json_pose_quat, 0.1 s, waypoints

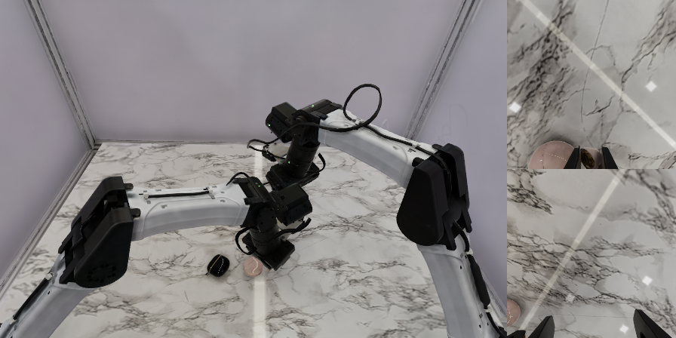R 385 -100 133, 19 11 -98, 58 -82 2, 66. L 236 -61 45, 12 -19 -97, -72 -69 4, 18. Camera -158 -6 673, 75 -1 -66, 0 -100 2
{"right": {"position": [0.385, -0.100, 0.133], "rotation": [0.025, -0.947, -0.302, -0.108], "gripper": 0.066}, "left": {"position": [0.236, -0.061, 0.045], "rotation": [0.063, 0.916, -0.386, 0.094], "gripper": 0.018}}

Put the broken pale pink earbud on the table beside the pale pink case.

{"right": {"position": [0.385, -0.098, 0.137], "rotation": [0.023, -0.945, -0.308, -0.110]}, "left": {"position": [0.246, -0.071, 0.027], "rotation": [0.031, 0.932, -0.352, 0.081], "gripper": 0.015}}
